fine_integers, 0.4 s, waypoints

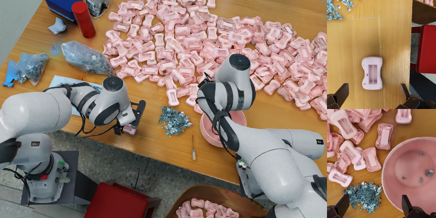R 236 -247 197, 7 10 -99, -73 -68 -12, 89. L 177 124 91, -6 -1 -100, -95 31 5, 89. Camera -264 -29 1292, 39 -2 -92, -2 -100 1
23593,-24709,19730,-27705,12023,-308,8935,17692,12409,9059,18136,-24982,-425,8884

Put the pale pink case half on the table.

24107,-25338,20635,-27982,12247,-529,8959,18570,12235,11667,18440,-25504,12,8952
